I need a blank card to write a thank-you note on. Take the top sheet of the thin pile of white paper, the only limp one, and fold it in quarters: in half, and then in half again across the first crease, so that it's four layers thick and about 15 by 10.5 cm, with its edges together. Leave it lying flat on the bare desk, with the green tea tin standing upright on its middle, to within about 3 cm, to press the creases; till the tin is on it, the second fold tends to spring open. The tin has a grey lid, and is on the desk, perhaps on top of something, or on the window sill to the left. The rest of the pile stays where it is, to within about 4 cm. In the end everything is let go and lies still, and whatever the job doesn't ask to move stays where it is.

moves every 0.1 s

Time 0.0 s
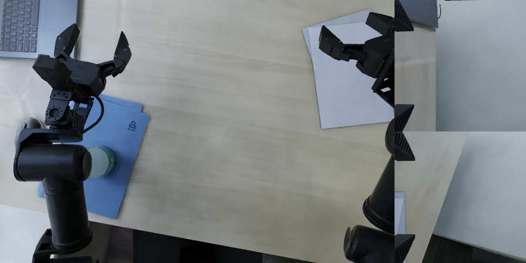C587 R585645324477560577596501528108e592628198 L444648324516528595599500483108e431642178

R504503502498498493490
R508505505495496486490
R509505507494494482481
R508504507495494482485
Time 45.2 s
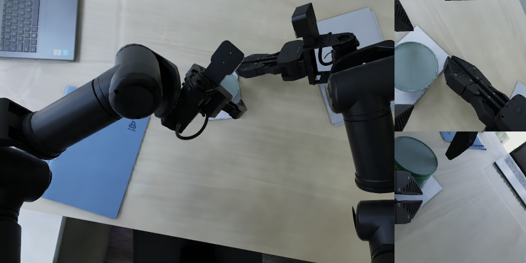C587 R530669303424565509545541579013e592619214 L517663289528591531574500433108e423603239

R534472508501500500537 L479461496
R536474508501501499529 L468467495
R528480506501501499540 L470478497
R518486504500500500532 L481486498
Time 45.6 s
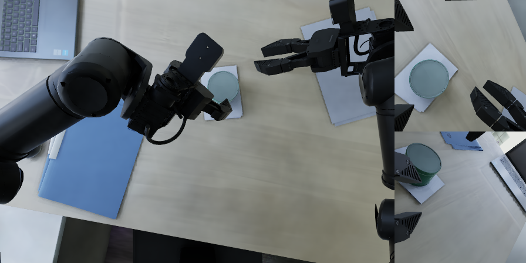C587 R541660305425565510545541579054e598614215 L507652287529590532574500433108e414599238

R511491502500500500522 L487491497
R509494502500500500510 L490493498
R507495501 L492494499
R507495501 L493494500
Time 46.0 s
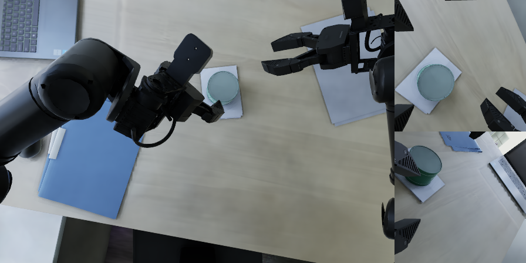C587 R545657306424565510545541579070e600612216 L502650286529590532574500433108e410598236

R506496501 L493494500
R505496501 L494495500
R506496501 L494495499
R505497501 L495495499
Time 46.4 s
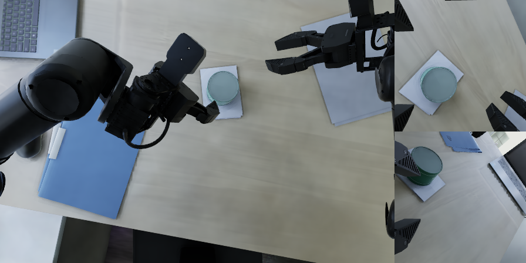C587 R547656306424565509545541579070e601611216 L500649285529590532574500433108e408597236

R503498501 L497497501
L499498501
hold
hold
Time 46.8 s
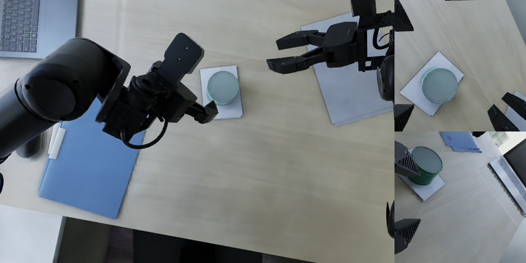C587 R547656306424565510545541579070e601611216 L499649285529590532574500433108e407597235

hold
hold
hold
hold
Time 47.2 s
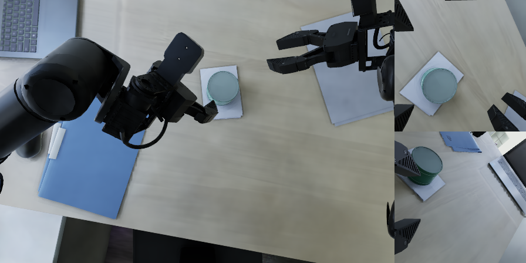C587 R547655306424565510545541579070e601611216 L499649285529590532574500433108e407597235

hold
hold
hold
hold
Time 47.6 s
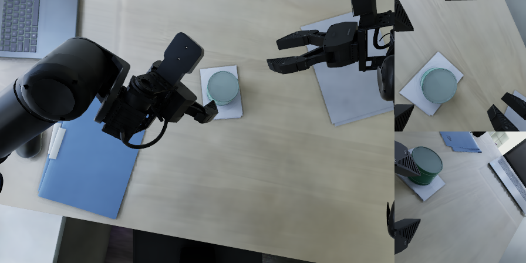C587 R547655306424565510545541579070e601611216 L499649285529590532574500433108e407597235

done
